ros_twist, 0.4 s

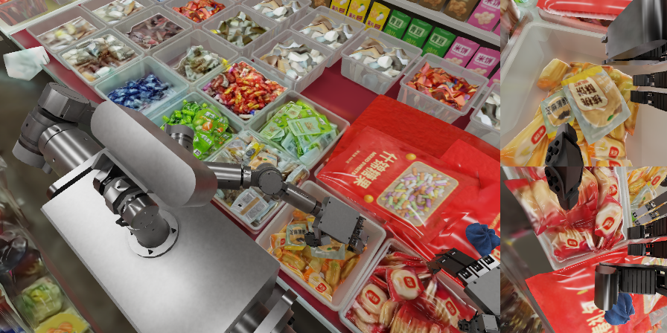R 400 -477 250, -2 0 -100, -80 -60 2, 102, tips -59 -38 150, -92 -154 147, -69 -175 144, -6 -90 65. L 376 -160 124, -7 32 -95, 71 -65 -27, 119, tips -60 51 146, -90 184 128, -68 211 123, -11 105 33. Camera -22 -199 1009, 40 37 -84, 67 -74 0

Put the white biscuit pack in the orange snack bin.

right_twist: {linear: {x: 0.000, y: 0.000, z: 0.000}, angular: {x: 0.00, y: 0.00, z: 0.00}}
right_gripper: {position: 0.105}
right_thumb: {thumb_x: 0.000, thumb_y: 0.000, thumb_z: 0.000}
right_index: {index_x: 0.000, index_y: 0.000, index_z: 0.000}
right_middle: {middle_x: 0.000, middle_y: 0.000, middle_z: 0.000}
right_ring: {ring_x: 0.000, ring_y: 0.000, ring_z: 0.000}
left_twist: {linear: {x: -0.011, y: 0.041, z: 0.183}, angular: {x: -0.05, y: -0.04, z: -0.12}}
left_gripper: {position: 0.124}
left_thumb: {thumb_x: 0.000, thumb_y: 0.000, thumb_z: 0.000}
left_index: {index_x: 0.000, index_y: 0.000, index_z: 0.000}
left_middle: {middle_x: 0.000, middle_y: 0.000, middle_z: 0.000}
left_ring: {ring_x: 0.000, ring_y: 0.000, ring_z: 0.000}
